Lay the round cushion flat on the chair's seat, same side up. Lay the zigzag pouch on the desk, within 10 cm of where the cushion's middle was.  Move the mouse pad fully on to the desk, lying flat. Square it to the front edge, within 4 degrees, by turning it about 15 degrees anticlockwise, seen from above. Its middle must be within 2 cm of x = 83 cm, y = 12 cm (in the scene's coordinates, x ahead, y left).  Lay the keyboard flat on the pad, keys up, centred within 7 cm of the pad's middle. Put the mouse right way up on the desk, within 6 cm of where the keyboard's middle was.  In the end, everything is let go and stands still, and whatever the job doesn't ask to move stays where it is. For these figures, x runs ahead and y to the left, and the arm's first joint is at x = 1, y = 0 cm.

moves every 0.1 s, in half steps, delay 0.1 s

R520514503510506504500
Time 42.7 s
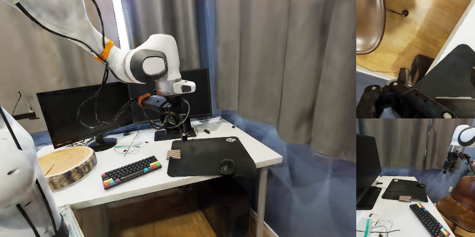C519 R492571398503600504436499577088e408456325

R538528508520512505500
R573552515539520510492
R599572517551526514492
R619588519559530515488
R627594520559530515495
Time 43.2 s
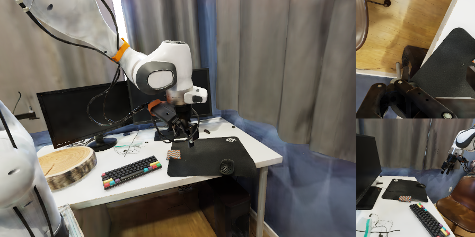C519 R501577400499597524446479581080e414456329

R601570519541522510500
R609568527542522508495
R618568537548524508495
R632574538559528511490
R645586529563530513495
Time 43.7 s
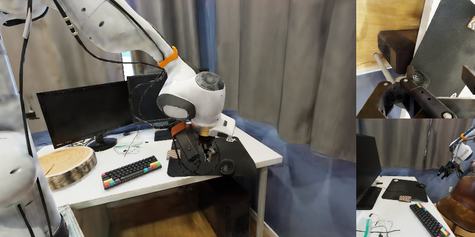C519 R518590404498584555464448578070e433462341

R655592525565532513490
R659596525565532513495
R657598527567532513489
R654598533567534513494
R642612540567534513491
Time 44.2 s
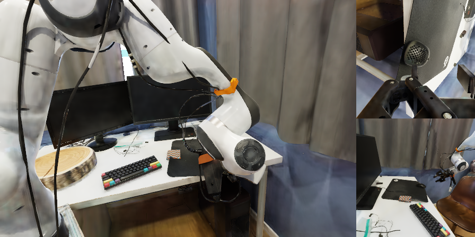C519 R541605407506555583487418556056e459479350

R628622544565532513500
R598626546556526509495
R572624545548522508500
R550596538534516504500
R535566530524512501500
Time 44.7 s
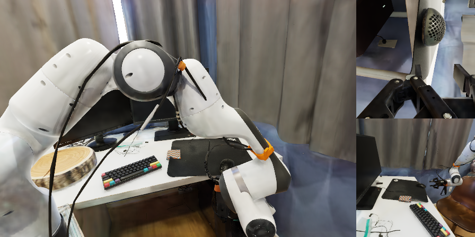C519 R556627413519526595504403525050e481507349

R531530519516508497500
R529504511510506496500
R524490505506504496500
R520486501506504496500
R516490499506504498500
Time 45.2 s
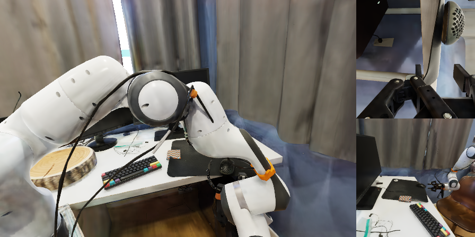C519 R559635416521520596505402519050e485518349

R512492497504504498500
R510494498
R506498498
hold
hold
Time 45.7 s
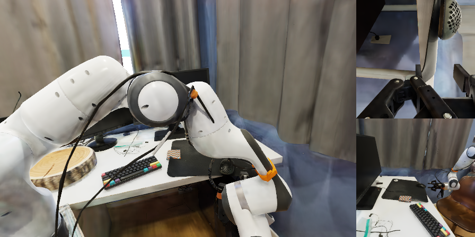C519 R561633416523518596504402517050e485518348

hold
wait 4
R503500516
R507502530
R510504542
R510508548
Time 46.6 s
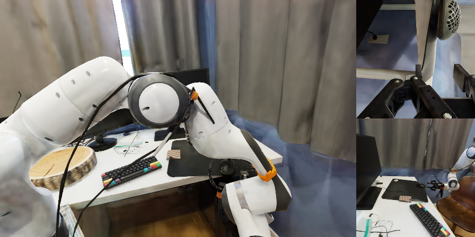C519 R561633418523516596504401516050e485519348

R510512552
R512514551
R512516549494500504500
R512516543494500504500
R509514530494500504500
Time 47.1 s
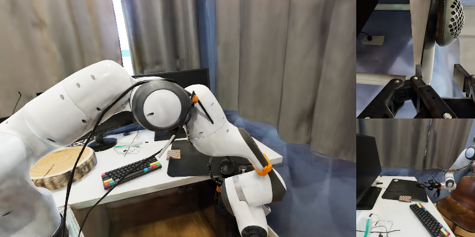C519 R563632426523515596502401515050e485521350

R507514516494500506500
R506512508494502506460
R506512504494502506460
R504510504494502506460
R502510504494500506463
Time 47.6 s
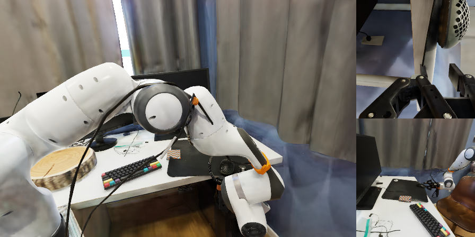C519 R563633429523515596501401515033e485523352

R502508504496500506473
R500506504496500504482
R498504502498500502490
R498502502498500502490
R498500500500498500490
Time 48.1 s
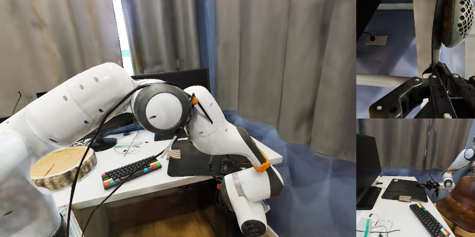C519 R564634429523517596504401517010e485523352

hold
hold
hold
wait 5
R498480500
R498464500
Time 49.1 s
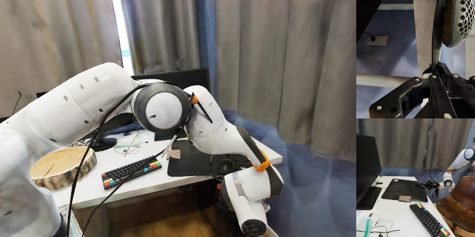C519 R564634429523517596504402517010e484523353

R504452508500498500491
R509442516498494500491
R521450531498488500491
R532462545498484500491
R541476554498480500491
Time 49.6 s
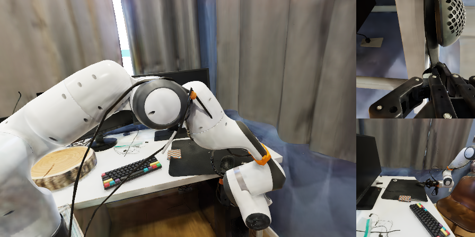C519 R566628432520516597504401516010e484522353

R547492560496478500491
R551506562496478498491
R555512564496478498491
R559514563498480498491
R563514563498480498491
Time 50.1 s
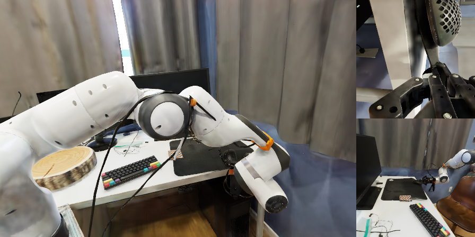C519 R572625443507517598503401517010e484531356

R556512551500482496491
R550510542500484496491
R537506524502490496491
R529500511504494496491
R522490499504496494491
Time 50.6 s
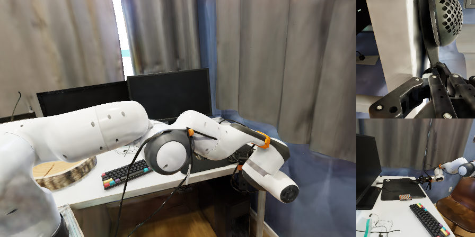C519 R579628453498519598502402519010e483553357

R516488495504498496491
R514486491
R512486489
R510488490
R510490490
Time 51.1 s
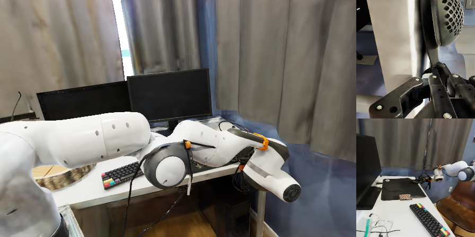C519 R580627453496518598500402518010e481561355

R510494490
R508496492
R506498494
hold
hold
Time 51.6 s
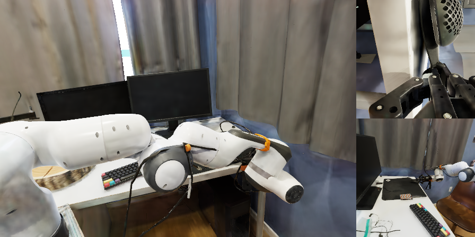C519 R581626452497517598500401517010e481562354

hold
hold
R498500502500500500514
R498500502500500500510
R498500502498500500510
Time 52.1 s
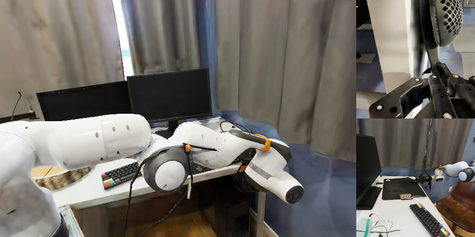C519 R581626452497517599500401517014e481562354

hold
hold
hold
hold
hold
hold
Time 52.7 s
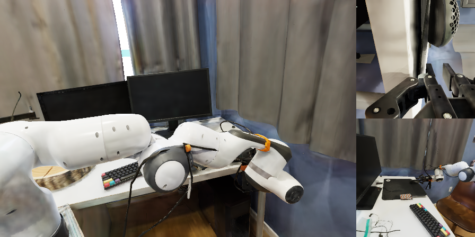C519 R581626452497517599500401517020e481562354

hold
hold
R501500480
R502496460
R503490440500498496500
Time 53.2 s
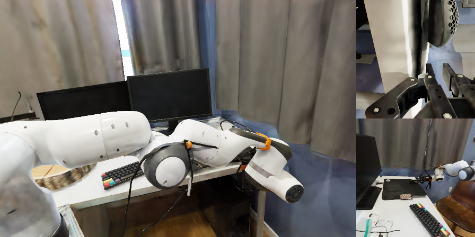C519 R581626452497518598501402518020e482559354

R503480424
R500454422493488488500
R499432426487478481500
R481410443479464471500
R464398460472454463500
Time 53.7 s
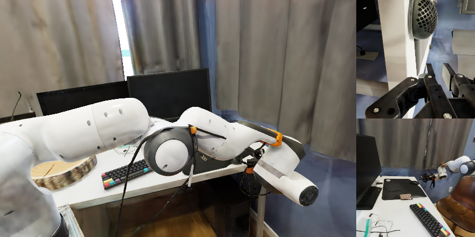C519 R582621440492522597492403522020e485546352

R417422480472450459507
R376452494472450457507
R338480505474452459511
R316494508476452461506
R310494505478454463510
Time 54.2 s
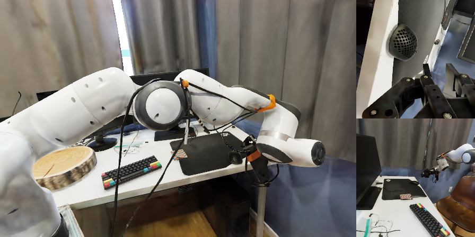C519 R566608438471542586460413529031e482523357

R314494497478456461505
R320490494478458459510
R323486492478458459506
R328484494480458457510
R332482496480458457505
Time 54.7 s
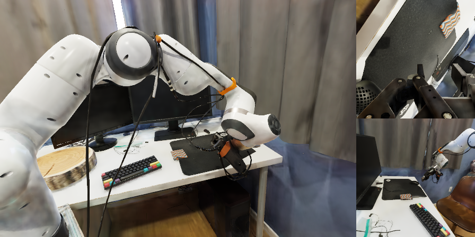C519 R531607441458561567434429523045e466497367

R336482498482458457510
R340480497482456455506
R346480499482456455510
R350478501482456455505
R352476505482458455511
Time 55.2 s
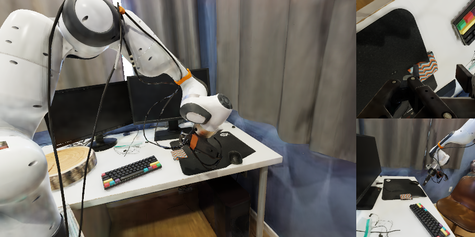C519 R497606441458579544414450508058e445477367

R356474509484458457507
R356472513484458457511
R361472516484460457505
R363470522486462457511
R363470526486464459507
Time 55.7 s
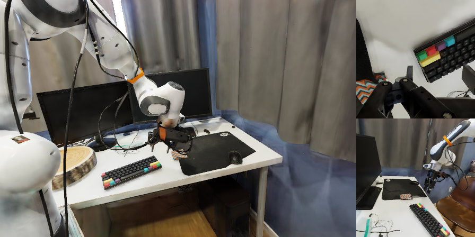C519 R464605440469593520406472482071e427466361

R363468530488464459511
R363468534488464459506
R376470538490468462509
R388472541492472466500
R422474542497482474505
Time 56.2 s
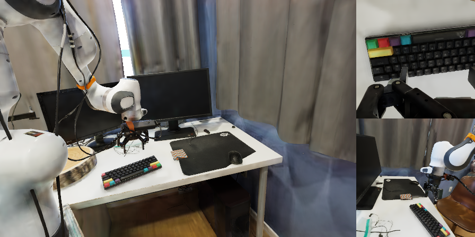C519 R434602440490599501411492456086e416461354

R452478540499490482500
R484482537502498490500
R506484536502504494500
R514484533502508496500
R516484535502508498500
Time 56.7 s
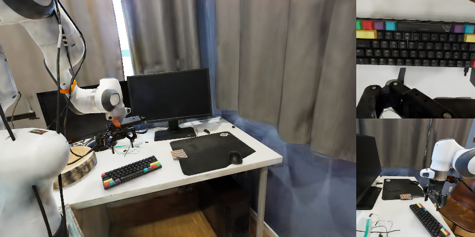C519 R423601441499600499416499446088e412460353

R514484535502508498500
R514484535502508498500
R514484533502508498500
R513488527502506498500
R511496518
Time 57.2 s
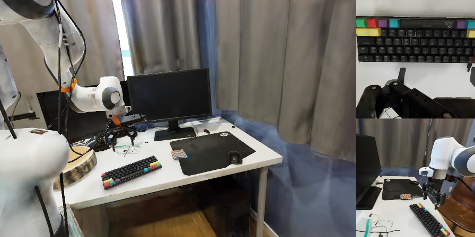C519 R424599444500600500414500449088e412460353

R508504508
R504510502
R502510500
R500506500
hold
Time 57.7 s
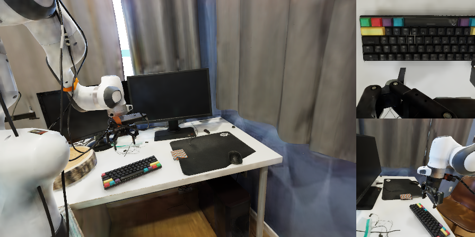C519 R425599445500600500413500450088e412460354

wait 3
R501518520
R504538540
R509574572
R510604594
R510620594
